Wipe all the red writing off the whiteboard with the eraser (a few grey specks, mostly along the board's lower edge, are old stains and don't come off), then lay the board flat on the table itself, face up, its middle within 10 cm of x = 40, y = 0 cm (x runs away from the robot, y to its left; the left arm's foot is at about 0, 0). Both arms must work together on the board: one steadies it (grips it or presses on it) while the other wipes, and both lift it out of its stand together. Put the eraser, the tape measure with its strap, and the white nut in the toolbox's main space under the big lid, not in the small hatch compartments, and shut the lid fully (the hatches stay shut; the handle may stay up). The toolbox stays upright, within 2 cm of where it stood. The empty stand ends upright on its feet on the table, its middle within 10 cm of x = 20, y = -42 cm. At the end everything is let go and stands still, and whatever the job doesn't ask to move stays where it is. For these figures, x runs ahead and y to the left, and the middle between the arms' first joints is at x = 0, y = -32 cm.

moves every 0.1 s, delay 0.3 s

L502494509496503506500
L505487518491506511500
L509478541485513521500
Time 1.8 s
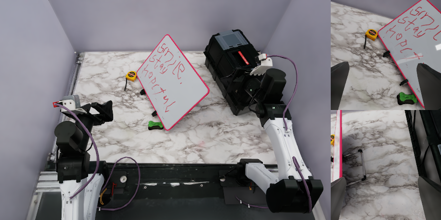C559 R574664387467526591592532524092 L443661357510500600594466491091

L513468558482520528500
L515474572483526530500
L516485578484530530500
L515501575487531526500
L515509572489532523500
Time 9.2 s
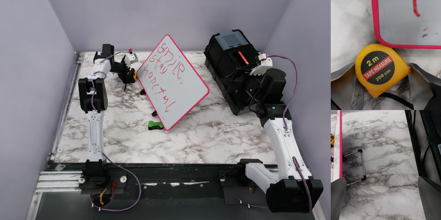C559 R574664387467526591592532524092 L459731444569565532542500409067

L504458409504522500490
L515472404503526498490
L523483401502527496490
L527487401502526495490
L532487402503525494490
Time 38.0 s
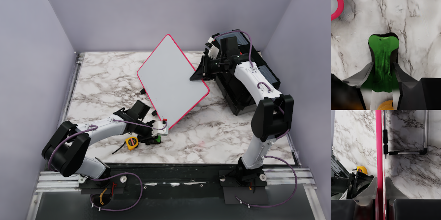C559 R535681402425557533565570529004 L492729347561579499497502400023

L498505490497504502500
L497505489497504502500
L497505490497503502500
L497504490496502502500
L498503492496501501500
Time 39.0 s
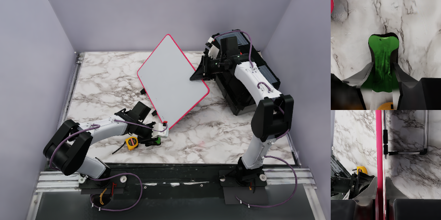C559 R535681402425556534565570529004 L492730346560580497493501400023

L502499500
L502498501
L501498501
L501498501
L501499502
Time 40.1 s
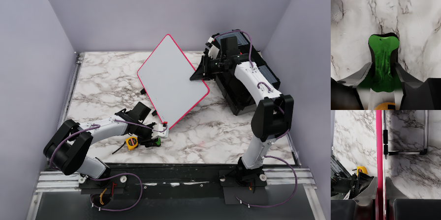C559 R535681402425556534565570529004 L492730345560580495493499400050

L500499502
L500499502
L501499502
hold
L501485501
L500472501
L507452503506496503500
L514436507513492506500
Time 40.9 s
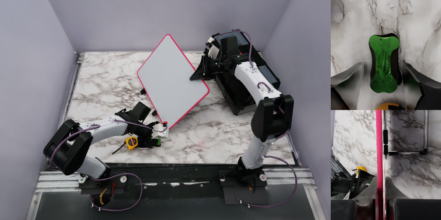C559 R535680402425556534565570529004 L492730345560580495493500400052

L526446508523481506493
L531464510529470504493
L534479518534460497493
L538479534538454489500
L537473545542451481500
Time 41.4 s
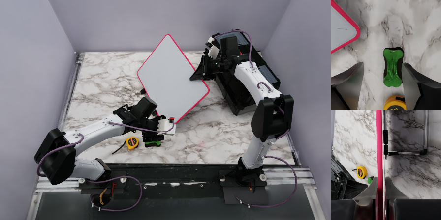C559 R535680402425556534565570529004 L502711344561579511494519402046

L538466551545450476500
L528465547546450475500
L519464541546450474500
L504469528541450475500
L492474517536451475500
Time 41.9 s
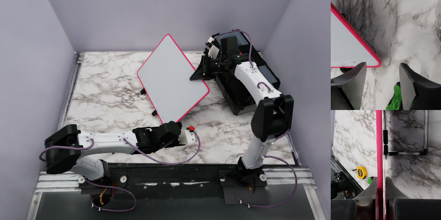C559 R535680402425556534565570529004 L520708350554555563530558424044

L484479507528456477500
L481483502523461478500
L485484503515470482500
L491484505510478485500
L494484505506485488500
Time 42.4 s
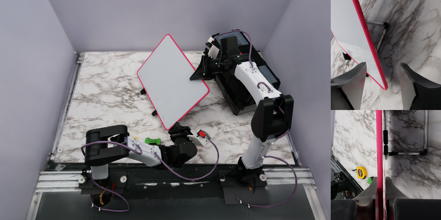C559 R535680402425556534565570529004 L524708355527516595563571470044

L494486503504489491500
L493492502503491495500
L493494502502491497500
L493495502502492497500
L493495501502492498500
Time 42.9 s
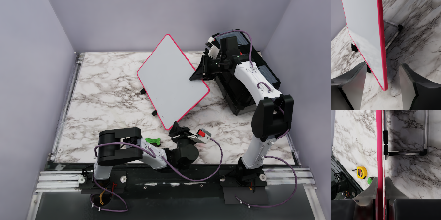C559 R535680402425556534565570529004 L523706355517507598573566482044

L494497501502493498500
L495498500501495499500
L496498501501497499500
L498498500
hold
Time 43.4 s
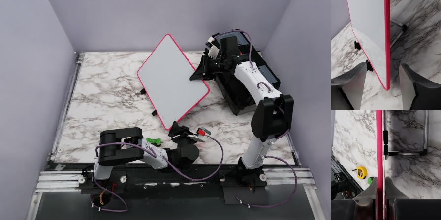C559 R535680402425556534565570529004 L522705356512505599575565488044

hold
hold
hold
L501503509498502500500
L502505518497503499500
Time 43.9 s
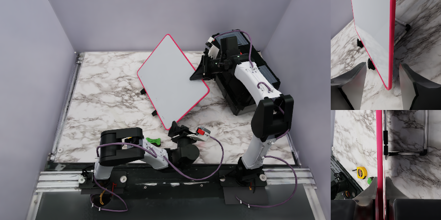C559 R535680402425556534565570529004 L522704356510504599576564490044

L504507525496505499500
L505508530496506497500
L507509527495508497500
L509509523495509497500
L509509517496509497500
L508508512496508497500
L507507506497506498500
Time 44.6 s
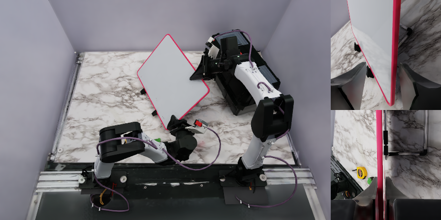C559 R535680402425556534565570529004 L521706366512508599577563486044

L506506503497505498500
L504505501498503498500
L503505501498503499500
L502504501
L502504501
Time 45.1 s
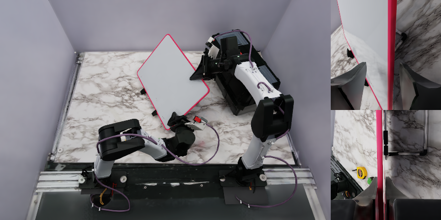C559 R535680402425556534565570529004 L522707369517509598577561481044

L501504501
L500503501
L500502500
hold
hold
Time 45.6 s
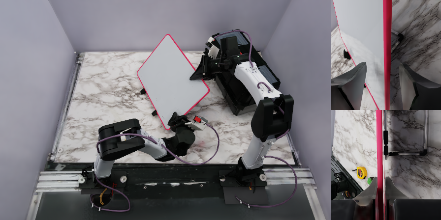C559 R535680402425556534565570529004 L523708369519511598577560479044

hold
L499500500500499500460
L499500500500499500460
L499500500500499500469
L502501500500501499483
